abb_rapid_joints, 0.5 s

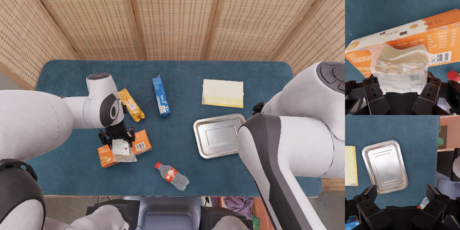R joints 0 -41 1 -154 0 113 45, 329 -245 315, 0 -2 -100, -100 -2 0, 85. L joints -13 5 11 -149 -8 124 -51, 304 222 90, -49 -8 -87, 18 -98 -1, 65. Camera 163 -7 873, 36 3 -93, 8 -100 0
T_ROB_R: MoveAbsJ [-0.3,-40.8,1.1,-154.1,-0.2,113.4,45.0], vmax, fine, tool0;
T_ROB_R: g_MoveTo 84.9;
T_ROB_L: MoveAbsJ [-12.8,5.0,10.6,-148.8,-7.6,124.0,-51.3], vmax, fine, tool0;
T_ROB_L: g_MoveTo 65.0;

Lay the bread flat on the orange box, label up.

T_ROB_L: MoveAbsJ [-12.0,5.5,10.2,-148.1,-7.9,123.9,-50.6], vmax, fine, tool0;
